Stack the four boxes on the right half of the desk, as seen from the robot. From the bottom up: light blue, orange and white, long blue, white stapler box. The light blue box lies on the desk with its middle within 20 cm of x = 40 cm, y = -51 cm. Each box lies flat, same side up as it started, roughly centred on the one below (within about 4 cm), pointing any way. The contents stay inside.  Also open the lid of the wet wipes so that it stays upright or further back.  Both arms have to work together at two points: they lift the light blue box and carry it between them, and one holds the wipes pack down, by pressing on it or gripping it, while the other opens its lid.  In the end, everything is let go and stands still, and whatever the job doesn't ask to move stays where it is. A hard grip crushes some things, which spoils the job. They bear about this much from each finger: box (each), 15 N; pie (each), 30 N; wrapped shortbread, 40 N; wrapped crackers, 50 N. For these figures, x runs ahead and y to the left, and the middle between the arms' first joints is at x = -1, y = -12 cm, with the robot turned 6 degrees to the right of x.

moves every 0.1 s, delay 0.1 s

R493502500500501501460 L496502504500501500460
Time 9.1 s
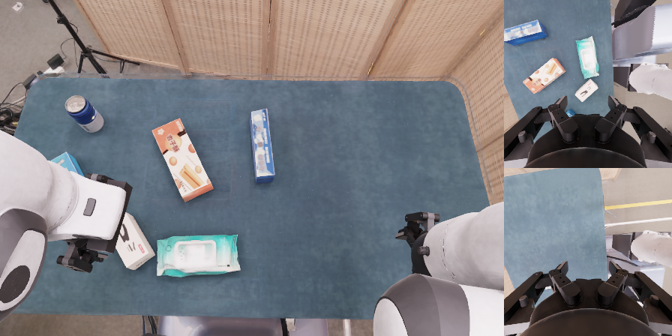C569 R567638260501600501487501401085e548553142 L442639275500600499486499401085e425553159

R486504500499502501460 L493504507500502499460
R465510500498505503460 L482510517500505498460
R445516500497509504460 L472516526499508497460
R427523499496512505460 L461523535498510496460
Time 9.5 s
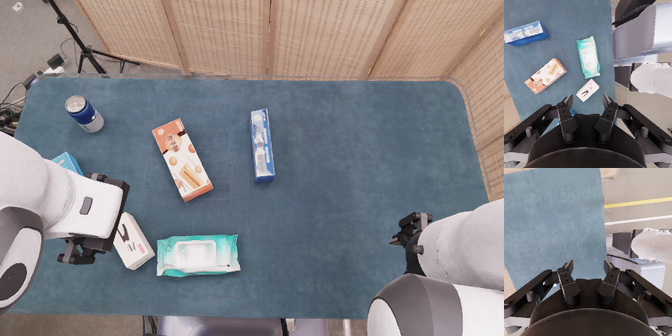C569 R562638260500600500485500401060e549553143 L440639277501600500484500401058e425552160

R417529499495513506460 L455527541497512496460
R414532500495514506468 L453529544497513496470
R414532502495515507477 L453530545496513496479
R415532503496515507486 L454530544496513497489
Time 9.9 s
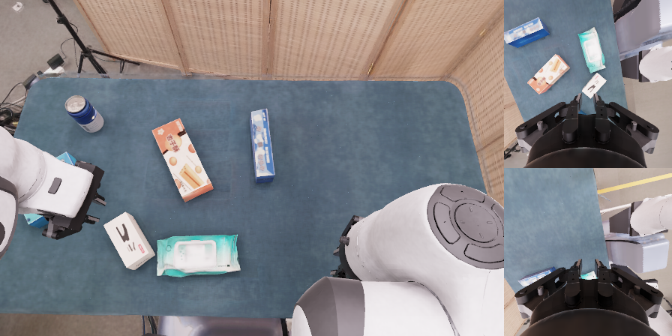C569 R539644261494600497474496404024e549551146 L429645287507600500474501404021e424548172

R415532505496515507495 L455530543496513497500
R414531507495515507500 L457529542496513496500
R413529508495515507500 L459529541496513495500
R411528511495515508500 L461529541496513495500
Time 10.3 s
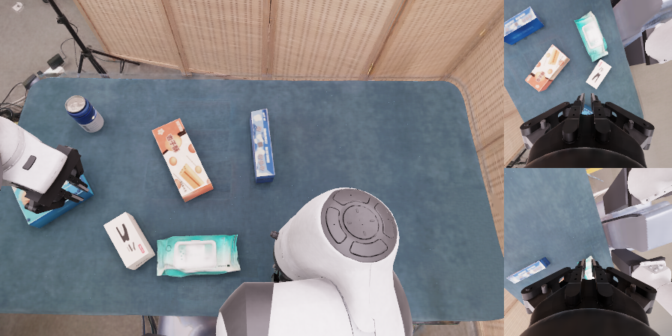C569 R514652262487599497462492408014e548548155 L416652297510599496462500408014e423545189

R410528513495515508500 L461530540496513495500
R410529514495515509500 L461530539497513495500
R409529515495515509500 L461530538496513494500
R409530516494515509500 L460530536496513494500
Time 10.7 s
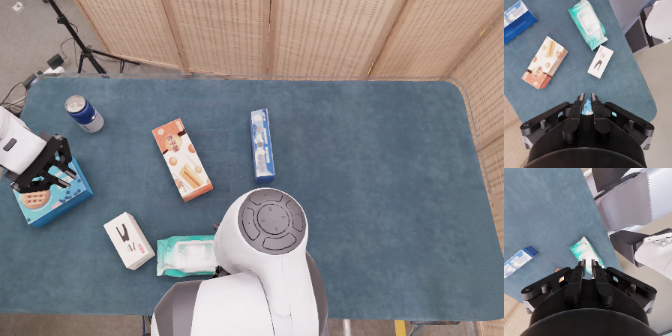C569 R489659265479598498450488414014e546545169 L405659307513599492451500413014e424546207

R408530517494515509500 L459530534495513494500
R407530519494515509500 L459530531494513494500
R406531520495514509500 L460529530494513494500
R407531522496514509500 L460529528494513494500
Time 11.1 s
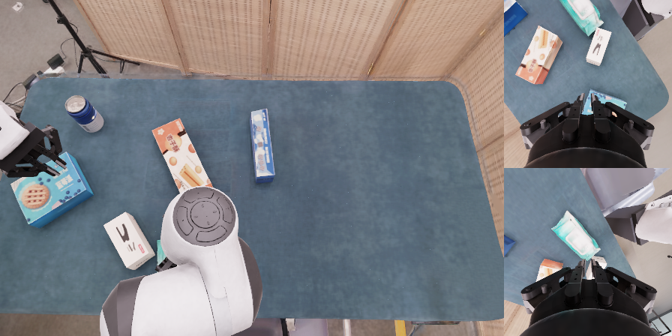C569 R464666269471596499440482422014e541546188 L393667315516598488441500420014e424550224

R407532522496514509500 L460529528494513494500
R407533523496514509500 L460529526494513493500
R408533525496514509500 L460529526494513493500
R409534527497514508500 L460529526494513493500
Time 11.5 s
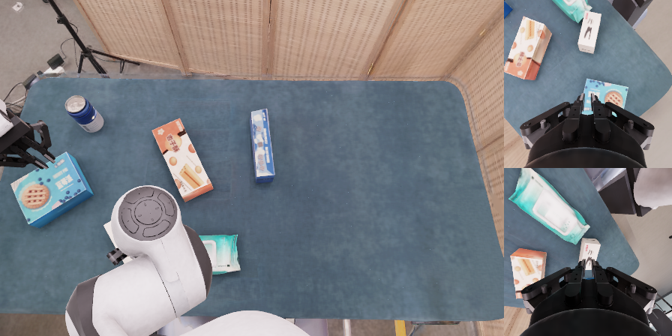C569 R439672275463593503433475430014e534553208 L381673322517597482431499427014e421558239

R410535529498514508500 L460529526494512493500
R410535531498514508500 L460530525494512493500
R409534531499514508500 L460530524494512493500
R412533532500514507500 L461529523495512493500
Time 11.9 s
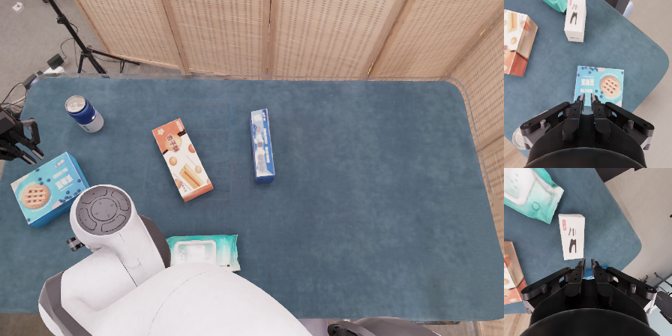C569 R414679281456590506426468440014e521565221 L368680327518595475423498436014e416568251

R415532533500513507500 L462529522495512493500
R425529530501511506500 L467525519495511494500
R435526528501510505500 L471522517496510494500
R452521524501508504500 L479517513496507496500
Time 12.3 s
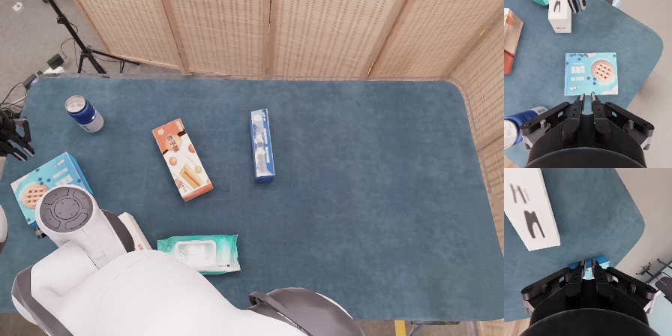C569 R392686288452587511422463449014e507579225 L358687332519594470417499444014e409580259

R465516520501506503500e470536496 L485513510497506496500
R479511514501504502500e480524496 L492508507497504497500
R487507510 L496505504498503498500
R491504505 L498503502498502498500
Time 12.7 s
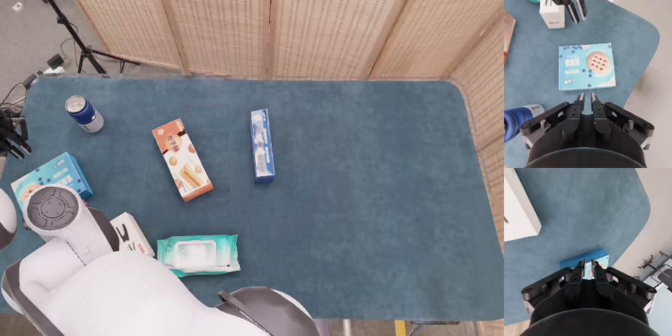C569 R384690293450585515420461454014e499588225 L353690335519593468415499448014e405588263

R495503504 L499502500498502498500
R497504503 L500502499498501498500
R497505502 L499503498498501498500
R497506500 L499503499
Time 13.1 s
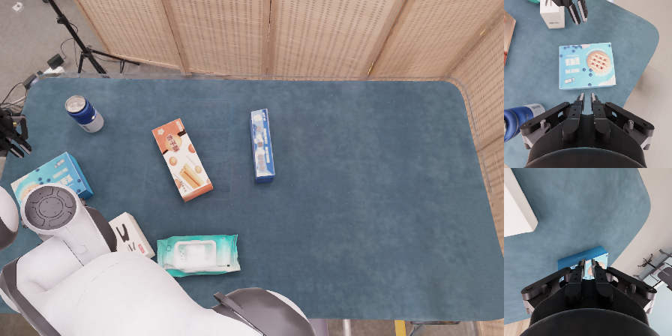C569 R382690294449585516420461454014e498590225 L353690335519593467414499449014e405589263

R498505499 L499503499
R499503499
R500500500
hold
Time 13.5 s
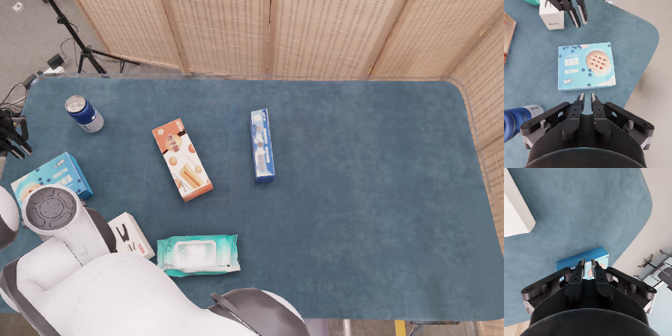C569 R382692293449585516420461454014e497591225 L353691335520592466414500449014e404591264

R501498501
hold
hold
hold
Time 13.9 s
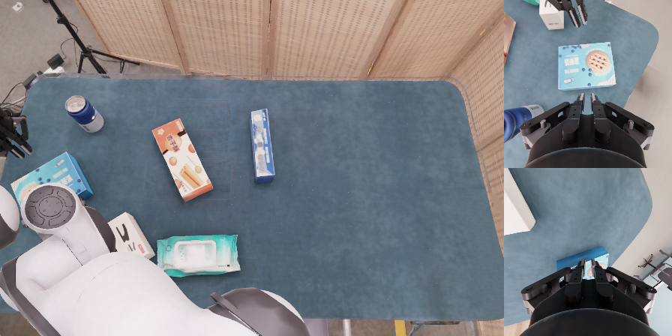C569 R382691294449585516420461454014e497591225 L353691335520592466414500449014e404591264

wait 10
R501503499 L500503500
R500507500 L500507500
R499518500 L499518501
R498529501 L498528502
R496537504500499500500 L498538502
R493540507 L496544503
R488534512e485537503 L498541501
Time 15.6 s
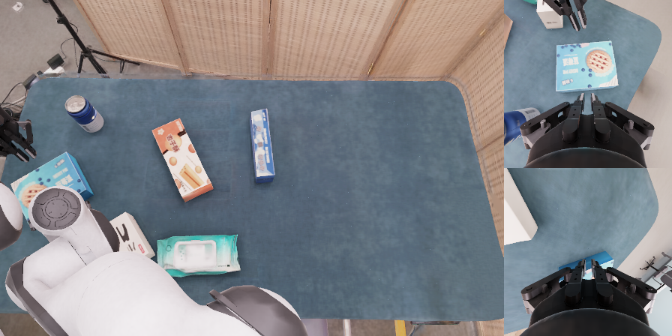C569 R383698293451586514420462454014e496594226 L354696334520591464414500450014e403593265

R484528516502500503500e485538502 L500534499
R480518520503500503500 L503523495503499501500
R477511521503500502500 L506515492503499500500
R477506520 L507508490503499500500
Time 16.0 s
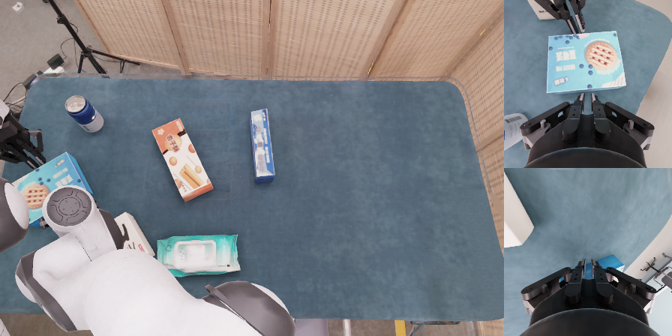C569 R382706296451586514420462454014e494601227 L355705332520591464414499450014e403596266

R479504519 L509503489503499500500
R482499515 L508497492503500501500
R485495514 L510493491
R489485513503502502500 L510486489
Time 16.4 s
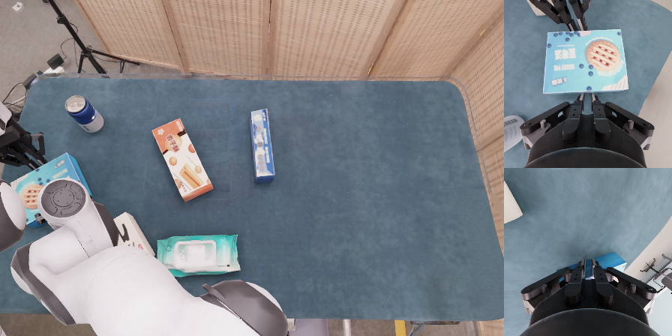C569 R378706298451586512421462453014e492606227 L355706331519592466414499449014e404593265

R491474514503502502500 L509479487
R493465514503503502500 L508474486
R495456513503503502500 L509472485
R496459512503503502500 L510477484498499498500
